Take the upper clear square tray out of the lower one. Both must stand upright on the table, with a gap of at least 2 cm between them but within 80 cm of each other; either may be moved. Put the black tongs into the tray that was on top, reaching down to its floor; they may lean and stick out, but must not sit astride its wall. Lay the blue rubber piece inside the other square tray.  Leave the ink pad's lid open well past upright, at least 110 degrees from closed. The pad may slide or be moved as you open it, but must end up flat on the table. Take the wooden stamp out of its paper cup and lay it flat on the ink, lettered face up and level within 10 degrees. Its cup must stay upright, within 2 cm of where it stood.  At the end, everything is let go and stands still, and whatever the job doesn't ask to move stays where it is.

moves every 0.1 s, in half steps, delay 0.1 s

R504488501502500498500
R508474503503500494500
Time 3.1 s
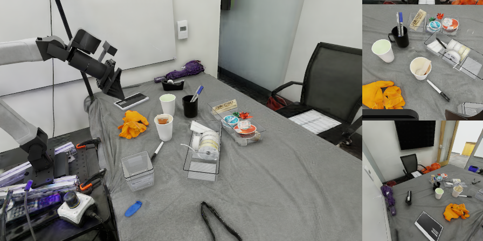C533 R439581421567567533545500411074

R509484489502506500500
R508502471499512508500
R508528438497524521495
R510546414498532531495
R516562393499542540493
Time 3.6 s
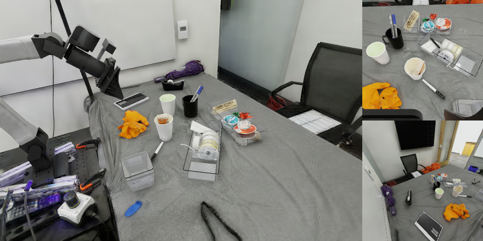C533 R440580414568568528538500407068

R516572381503548548500
R517574377509550549491
R517572377513552549500
R514570383518550546491
R513568389522550543500
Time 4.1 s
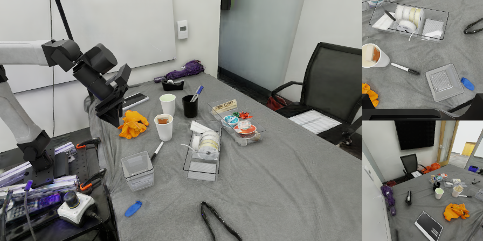C533 R444592387549587507501507400054

R511568402524546539493
R510568412521542535500
R507566434518532528495
R505564451515526522500
R493566479513516518500
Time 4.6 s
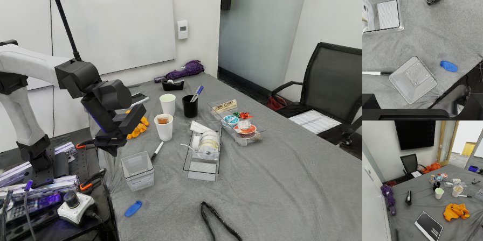C533 R446604366529596504469513406046

R486570498512510516500
R485558506510504513500
R477550511510504515500
R481538507508504513500
R483534506508504511500
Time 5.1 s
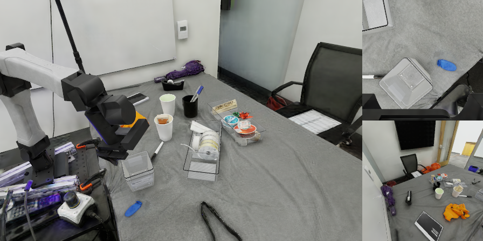C533 R447609364526596505464515408045

R483532506508502511500
R483532506508502511500
R486526504506502511500
R490518503505502507500
R494508503
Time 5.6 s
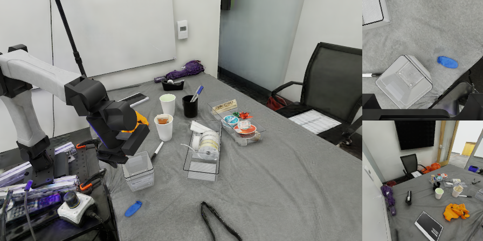C533 R445613364523597507463515409045

R496502503
hold
hold
R505512495500500500495
R511526488500500500495
R518542481500500500492
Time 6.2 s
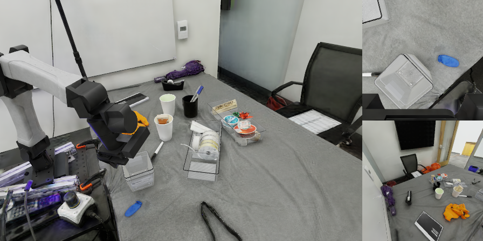C533 R445614364522597508462516409040

R519554479498500502495
R516554484498500502494
R512552486
R507542491
R503538492
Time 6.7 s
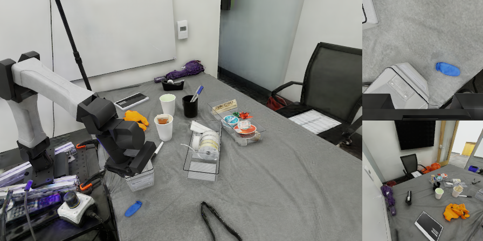C533 R448625361521597508460516410028

R501524494
R501512496
R503504495
R505502493
R505502493
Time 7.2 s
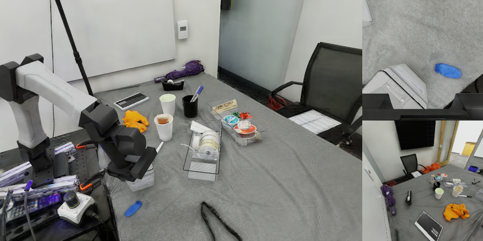C533 R448628361520598509460516410029

R505502493
R503502495
R501502496
hold
hold
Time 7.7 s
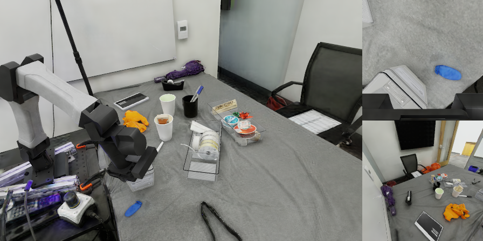C533 R449629361521597508461516410029

hold
R500500498500500500471
R500500498500500500471
R500500498500500500485
hold
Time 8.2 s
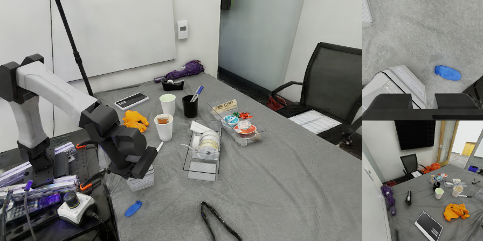C533 R449629361521597508461516409003

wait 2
R513474494497500490497
R525450491494500483497
R523428491494500483497
R521408491494500483497
R521370493494502483497
R519346493493502481497
R515338506493500479498
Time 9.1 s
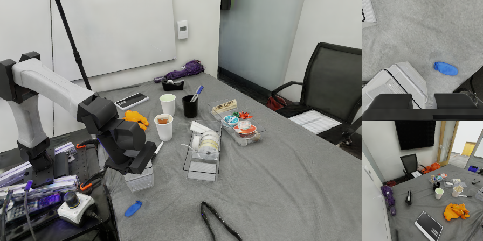C533 R448621361519598508461515409003

R507344519493500477498
R480378557496500484498
R458408591499502490498
R443438627503502492498
R429462645503504492498
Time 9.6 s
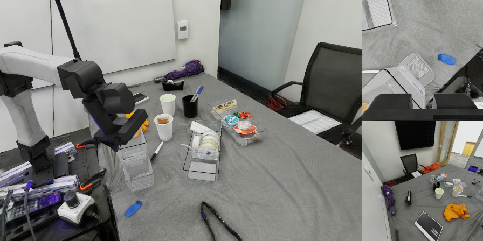C533 R444601368523597506463514408003

R430496637503506494498
R442520623503510492498
R456548595503512495498
R462564574504512497498
R473582550502512502498
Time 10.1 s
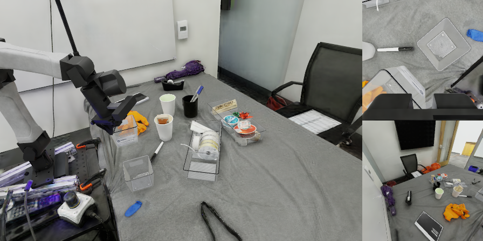C533 R432607393524597508465516408003

R475594536501510506498
R483586524501508504498
R486582518501506504498
R488570514
R491558511
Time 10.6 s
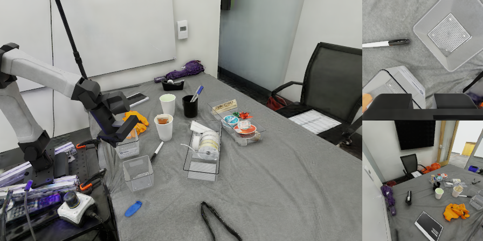C533 R429627398522597506461515409003

R493530511
R495510511
R496500513
R496500513
R495500511
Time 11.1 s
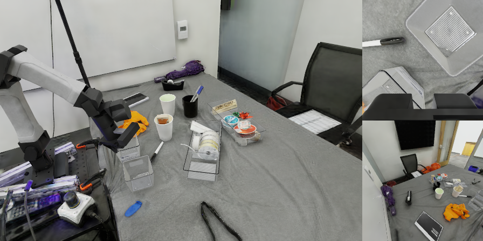C533 R429633398522597506460514409003

R495500511
R495500511
R495500509
R495500509
R495500509
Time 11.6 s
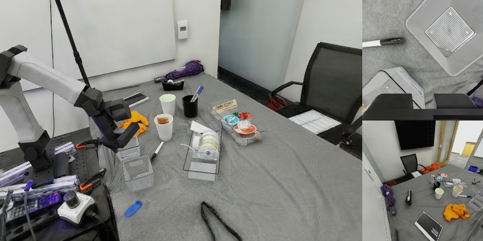C533 R429633398522597505460514409003

R495500509504500501524
R495500509504500501524
R495498509504500501520
R499496508
R501496506
R501496504
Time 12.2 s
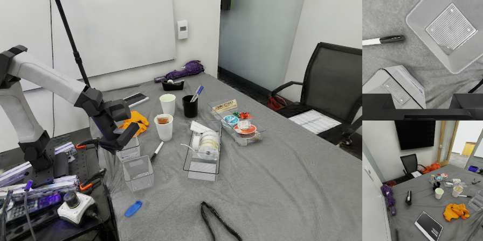C533 R428633399521598506460514410026

hold
hold
R518476502501498490500
R533456504501500480500
R531438502502500482500
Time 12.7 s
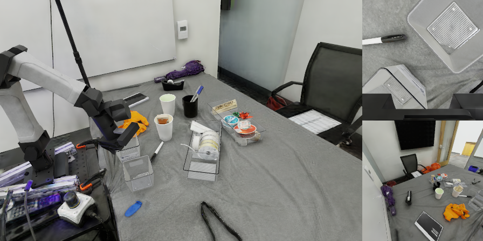C533 R428633399521597507460515410026

R527422502502500484500
R527420492500506488500
R530422484502514488500
R538446456504540497500
R545466429507566507500
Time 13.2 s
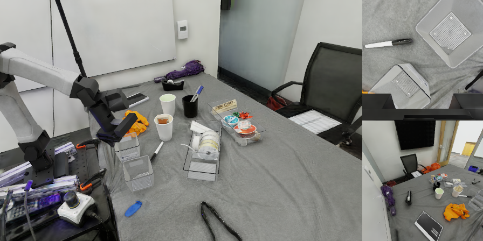C533 R430623399523597507457517411026

R554480404510590511507
R558490393512604515507
R560492389512610513507
R564492388509614509500
R563494386509616507505
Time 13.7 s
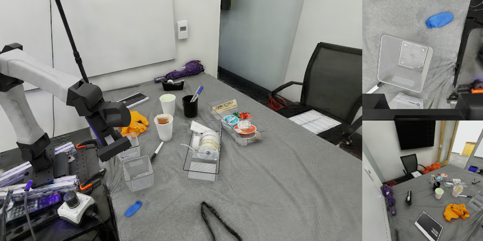C533 R438620379515599502413514453035

R561496383507618509505
R560504381505620509506
R560512379503620510500
R555530384503614510505
R549544388501608510500
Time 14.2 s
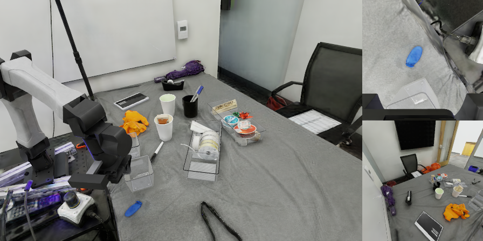C533 R449622358508600500403507525042

R527568418502584512500
R510584442500562512500
R503578463497538508500
R491572477497524508500
R485550482497514508500
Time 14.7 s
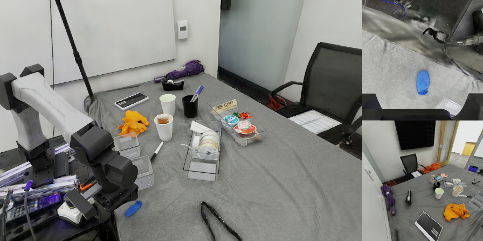C533 R455635347503600501423502563044

R486530484497508508500
R490516483497506506500
R489514481497504505500
R489514481497504505500
R490514483497504505500
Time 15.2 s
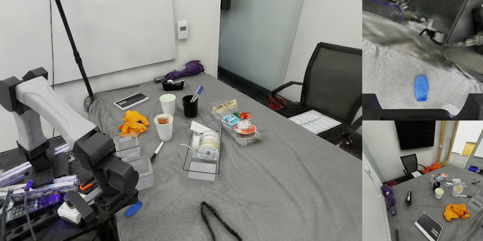C533 R454639347501600501425500566044

R492512485497502505500
R495508493
R497504496
hold
hold
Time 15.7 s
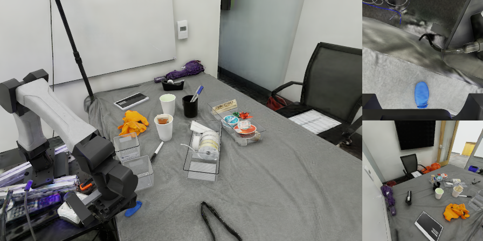C533 R453640345499600500426499567044

hold
R502510500
R504522501
R503538504
R497548508502498502500
R495544509
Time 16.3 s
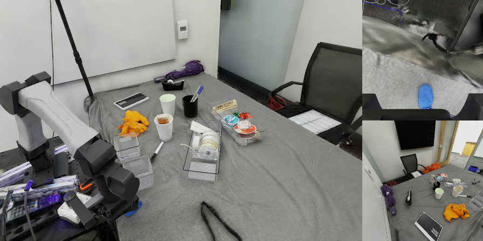C533 R454644344501600499426501567044

R495534509
R497522508
R499518506
R499516506
R499516506
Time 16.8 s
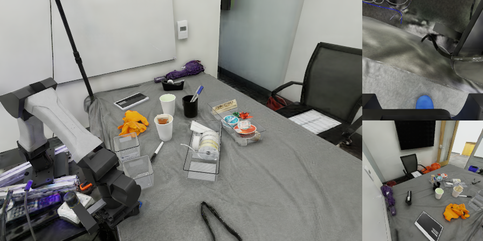C533 R454650344500600499426501567044

R497512508
R497510508
R497510508
R497510508
R497510508
R497510508
R497510508
R497510508
R497510508500498502495
R497510508500498502495
R497510506500498502493
R499510506500498502493
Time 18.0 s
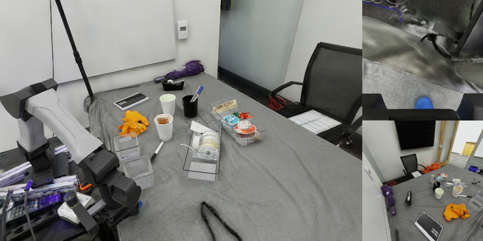C533 R454651345500600500426500567038

R499510506500498502495
R499510506500498502493
R497510506500498502493
R497510508501498504495
R497510506500498502495
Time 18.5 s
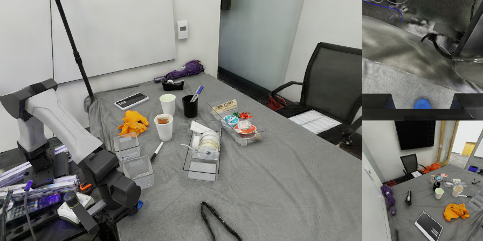C533 R454651345501600500426501567026

R499510506500498502495
R497510506500498502495
R516484498495498495507
R533458487492498487500
R530440486492498487500
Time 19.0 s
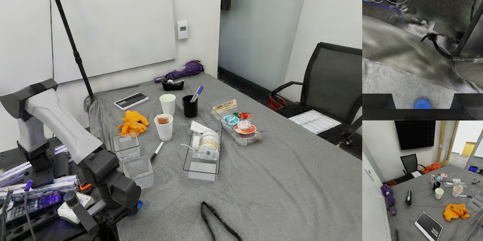C533 R454651345501600500426501567026

R528422484492498487500
R526390482492498487500
R525362478492498485500
R528348480488492484500
R526346486486486484500
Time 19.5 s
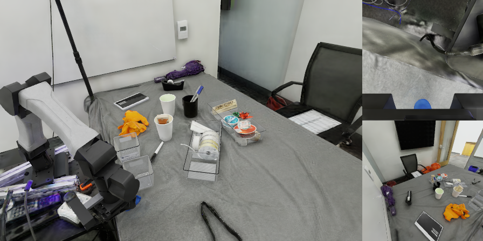C533 R454640344499600500426500567026

R524364511482466486500
R521382534480450489500
R510414571477426495500
R502438601476406499500
R501454613472396502500
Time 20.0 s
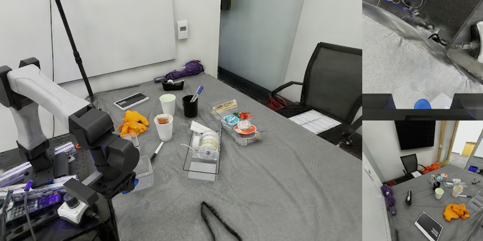C533 R456623349502600492412505546026

R495464614470392504500
R493474598472400504500
R495478581474410502500
R493500551480434505500
R490520532487454508500
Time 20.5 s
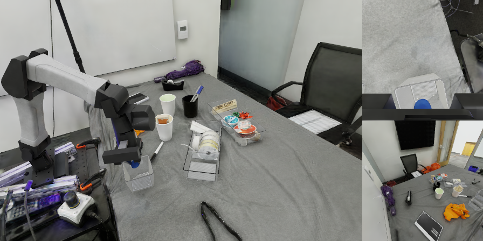C533 R456622372506598480401503485026

R490514514491474507500
R491508507495484505500
R495504505496490503500
R495502507498492502500
R497500508500494502500
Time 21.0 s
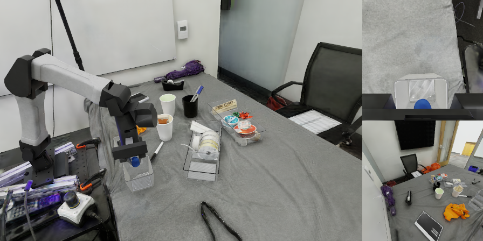C533 R455624373507597476404500472026

R497500510500494502500
R497500508
R499500506
hold
hold
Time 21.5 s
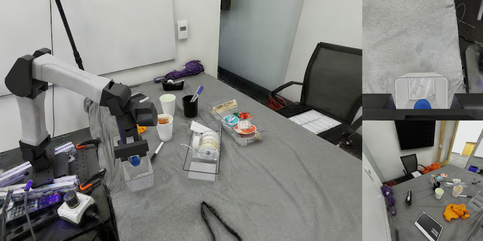C533 R455624374507597476405499469026

hold
R498520502500498500500
R499540504
R499564504500496502500
R497574505
R496578503
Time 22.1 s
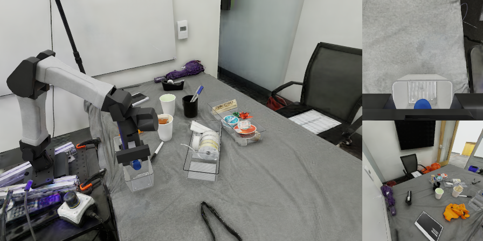C533 R455631375508597476405500468026

R494576503
R498566500
R496558501
R498534500500498500514
R500514500502498500511
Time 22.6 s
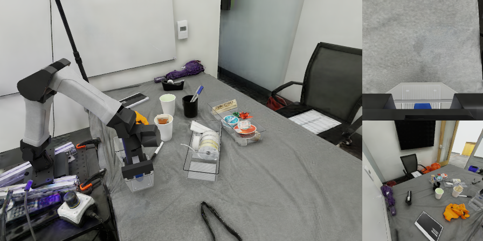C533 R455646375506597476405498467028

R504502501502500498506
R506500501
R506500501
R504500501
hold
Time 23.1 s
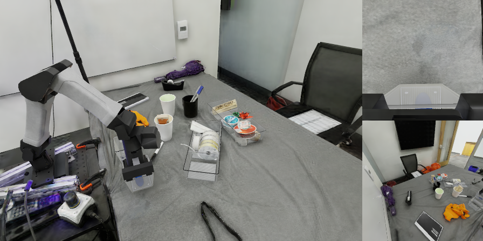C533 R454647375506597476406498467035

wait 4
R520474499499500490500
R540448497498500482500
R536428495498500482500
R534406497500500482500
R532380498500500482500
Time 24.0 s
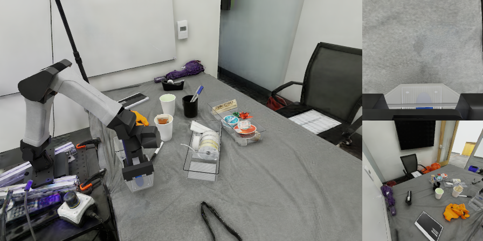C533 R455645375507597477406499467035

R532368498500500482500
R535364493495500480500
R537366489493500481500
R561398474484498484507
R581426457474498485507
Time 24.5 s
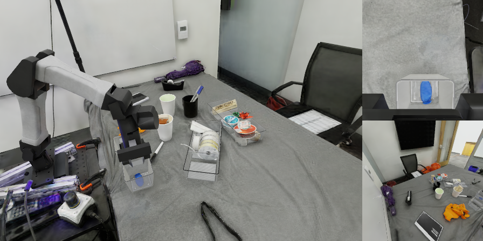C533 R457626375510597476406501467037

R612450432457496484511
R620476417447496485507
R628486406440496486513
R636482399435496481507
R639478396433496479512
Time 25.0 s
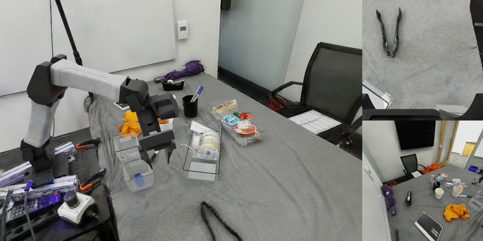C533 R481620363523586455407506464056

R631480397433496483506
R618496401436498487511
R606510405440498490506
R577536413451500499507
R558556421460500503500
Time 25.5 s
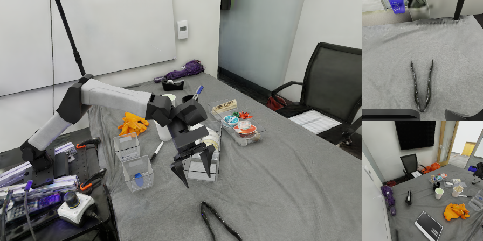C533 R511623347539559430410509458072

R522570436473502510500
R497576446484504514500
R487544461490504514500
R489520475493504507500
R494502483495504505500
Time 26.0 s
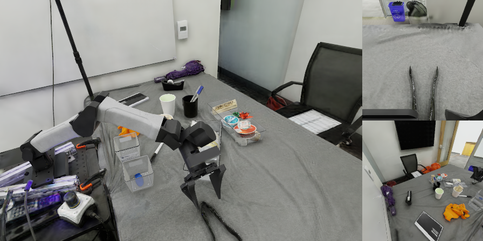C533 R516637339539552424410501456073

R494500485494504503500
R492500485494504503500
R494500485494504503500
R494502487496504503500
R495502491
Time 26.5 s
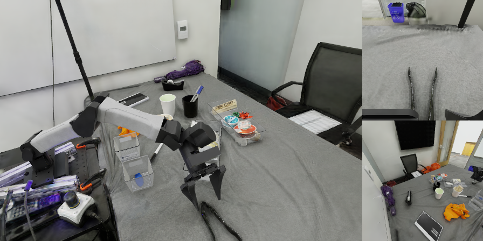C533 R515636338538551423410500456073

R497502494
hold
hold
R504498501
R504496501
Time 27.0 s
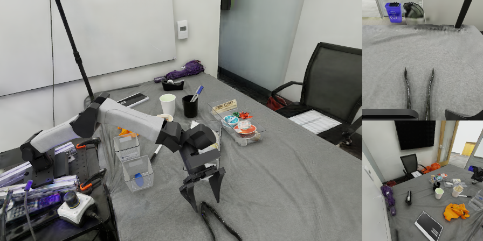C533 R514637337536551422410498457073

R504494501
R502496502
R502496502
R502496502
R502496502
R502496500
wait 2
R508486501499500496500
R514474500499500492500
R520486487499498492500
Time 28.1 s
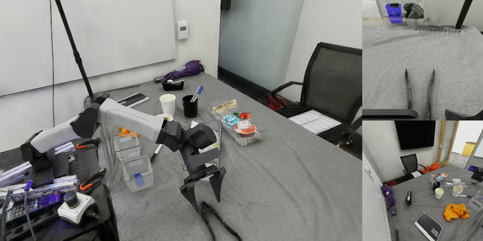C533 R515636337537550422410500457073

R521508477
R524536466
R521562461501496504500
R505586475501494510500
R493596491504494514500
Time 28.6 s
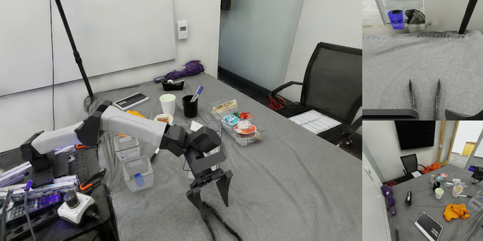C533 R520638331538547421409503458073

R492574503504494512500
R493556509503494508500
R497538508503494504500
R495528509503496506500
R491524509503496508500
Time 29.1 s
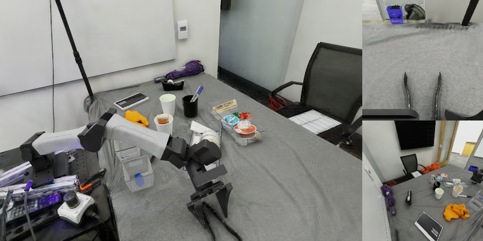C533 R520647330538548421410501457073

R493520507503496506500
R495518507503496504500
R495520507503496506500
R495516507503498506500
R499508504
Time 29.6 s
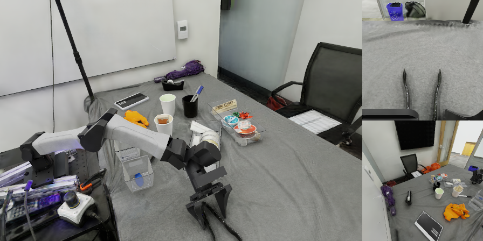C533 R519648331538550422410499456073

R501504504
R504502501
hold
hold
R502498502
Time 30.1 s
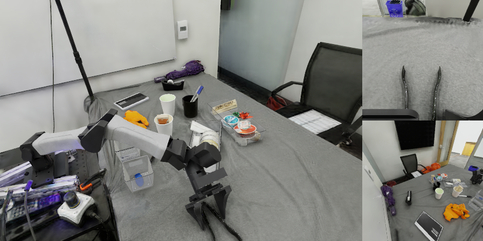C533 R519650331537551422410498456073

hold
hold
R500498500500500498460
R500498500500500498460
R500498500500500500460
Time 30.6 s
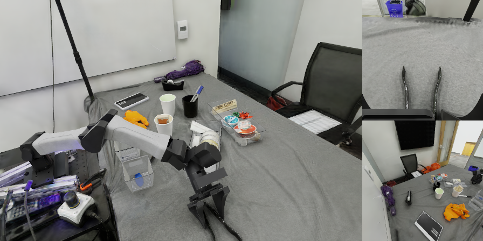C533 R519649331538551422410499456049

R496500501500500502463
R498500500500500500479
R498500500500500500481
R498500500500500500481
R496500501500500502481
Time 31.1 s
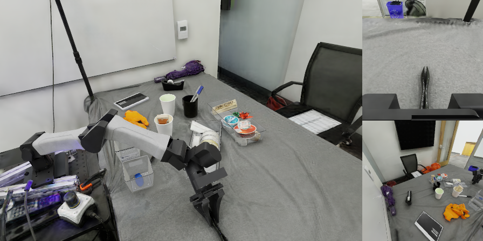C533 R519649331538550422410499456020

R510458499499500492490
R524414497498500482490
R520394497498500484490
R518374498498500484490
R508350501496496486490
R503330506496494488490
R483318523496482499490
